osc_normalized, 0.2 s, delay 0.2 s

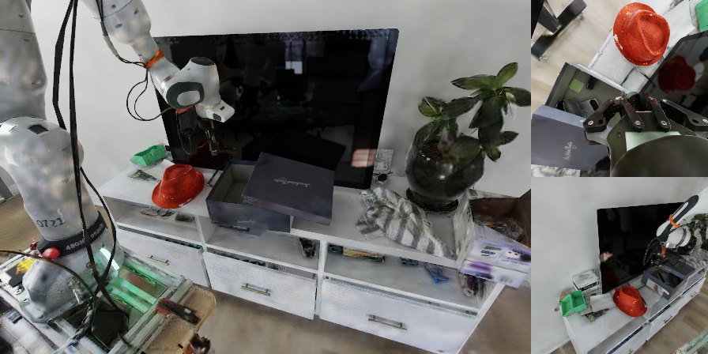R 520 28 234, 15 21 -97, 64 72 25, 38. Camera -167 -636 695, 71 45 -54, 50 -86 -6

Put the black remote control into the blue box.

[0.006, -0.047, 0.000, 0.012, 0.010, -0.003, 1.00]
